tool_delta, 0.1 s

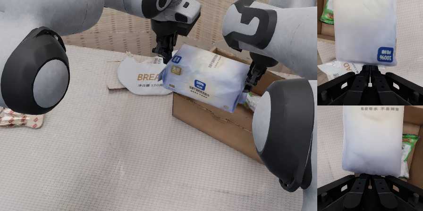R 237 757 707, -15 99 6, 42 1 91, 1. L 25 753 803, 6 100 -3, -43 0 -90, 2. Camera 991, 0 77 64, 100 0 0

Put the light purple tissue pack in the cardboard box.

R469508495499502510499 L556470503499502510498
